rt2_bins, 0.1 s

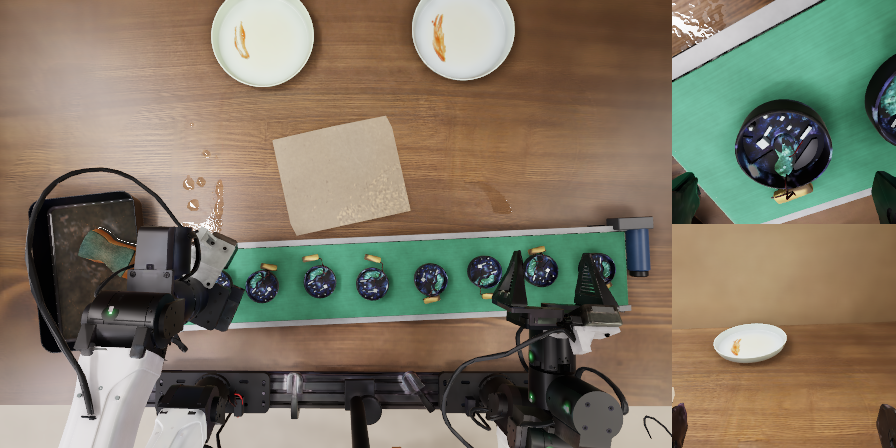R 246 -265 185, 100 -4 -5, -4 -100 -1, 94. L 190 242 79, -1 0 -100, -38 -92 1, 82. Camera 288 32 749, 1 0 -100, 0 -100 0

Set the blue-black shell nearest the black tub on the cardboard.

0 128 128 128 128 128 128 0 128 128 121 128 127 128 29
